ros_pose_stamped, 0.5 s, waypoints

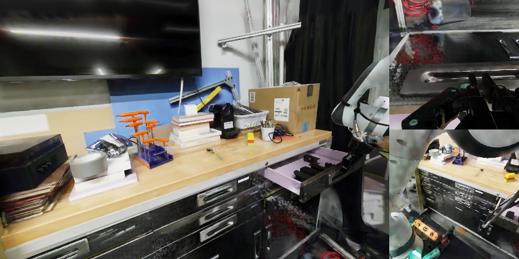R 451 -498 256, 28 4 -96, -6 100 3, 10. Camera 89 383 657, 91 -36 -23, -38 -92 -7
pose: {position: {x: 0.4508, y: -0.4976, z: 0.2560}, orientation: {x: -0.027, y: 0.990, z: 0.018, w: 0.139}}
gripper: {position: 0.0097}

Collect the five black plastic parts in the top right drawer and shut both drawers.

pose: {position: {x: 0.5635, y: -0.4962, z: 0.2541}, orientation: {x: -0.028, y: 0.973, z: 0.010, w: 0.230}}
gripper: {position: 0.0106}
